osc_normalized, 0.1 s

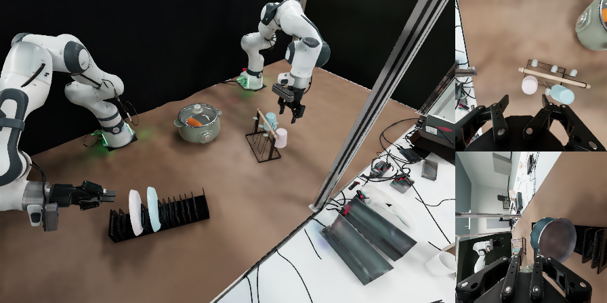R 577 -668 243, 30 84 -44, -15 -42 -90, 27. L 639 156 253, 0 -10 -99, -100 10 -1, 80. Camera 1164 -592 913, -56 41 -72, 59 80 0

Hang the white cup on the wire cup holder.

[0.000, 0.000, 0.000, 0.000, 0.000, 0.000, 0.39, 0.001, 0.001, -0.004, 0.000, 0.000, 0.000, -0.83]
